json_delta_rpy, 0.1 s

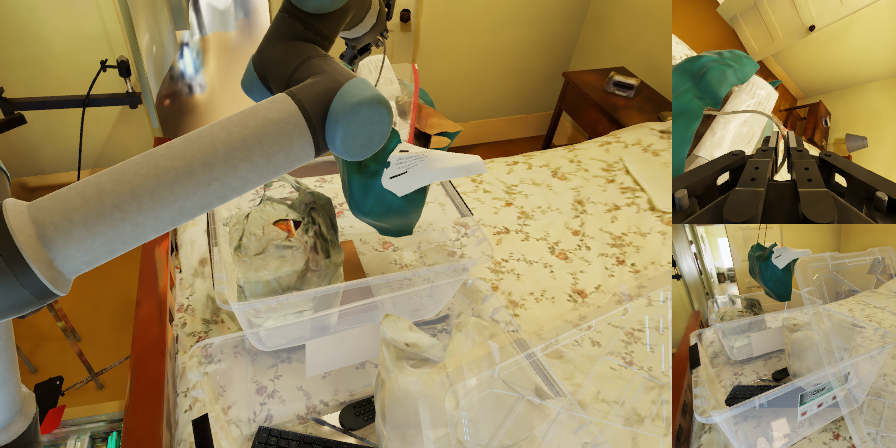R 592 513 608, 44 72 -54, 57 25 78, 7. Camera 392 -265 922, 12 73 -67, 99 -16 0

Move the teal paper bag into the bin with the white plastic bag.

{"arm": {"position": {"x": -1.7, "y": -3.2, "z": 3.7}, "grip": 0.00}}
